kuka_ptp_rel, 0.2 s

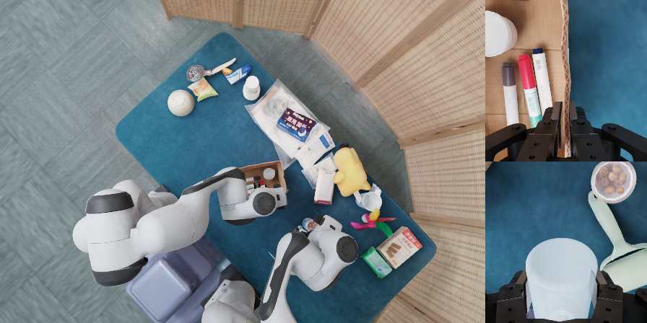R joints 16 -20 -9 -148 3 117 -55, 359 -186 240, -19 7 -98, 27 -96 -12, 43. L joints -5 -9 -31 -154 -7 147 -44, 339 22 148, 1 1 -100, -50 -86 -2, 4. Camera 317 99 1418, 5 6 -100, 76 -65 0

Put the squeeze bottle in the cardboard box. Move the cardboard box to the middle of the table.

R: PTP_REL {A1 -0.07, A2 -0.10, A3 0.10, A4 -0.04, A5 -0.23, A6 0.09, A7 0.34}
R: GRIP(3.0)
L: PTP_REL {A1 0.17, A2 1.57, A3 0.11, A4 -0.18, A5 1.36, A6 1.29, A7 -0.72}
L: GRIP(0.0)
